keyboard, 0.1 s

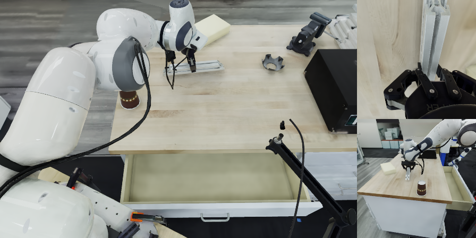R 67 787 842, 19 98 11, -15 -8 99, 39. Camera 831, 0 82 57, 100 0 0

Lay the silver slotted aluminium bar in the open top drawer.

> x39
